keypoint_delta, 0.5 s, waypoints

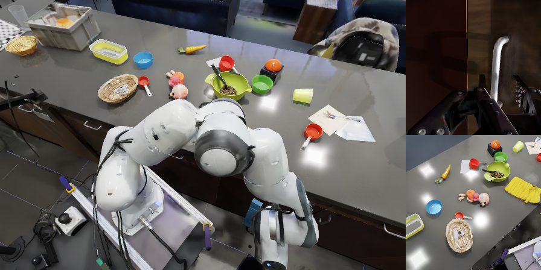R 322 891 274, 30 49 82, 17 -87 46, 37. Camera 796, 0 83 55, 100 0 0

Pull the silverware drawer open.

R503505506500507495503500501
